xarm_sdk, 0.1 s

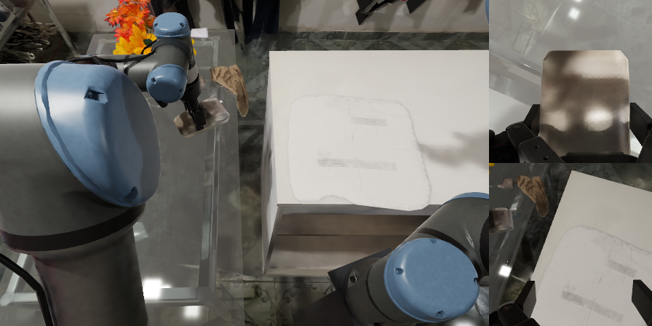R 372 -375 469, 46 -2 -89, -3 -100 1, 88. L 611 -50 67, -1 1 -100, 99 15 -1, 80. Camera 19 -13 749, 49 -16 -85, -33 -94 -1
right.set_servo_cartesian([371.8, -375.2, 468.8, 179.6, -27.4, -1.5])
right.set_gripper_position(850)
left.set_servo_cartesian([611.1, -49.8, 67.3, -179.7, -0.5, 98.9])
left.set_gripper_position(777)

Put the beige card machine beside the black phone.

left.set_servo_cartesian([605.8, -44.7, 67.2, -179.7, -0.5, 92.9])
left.set_gripper_position(391)
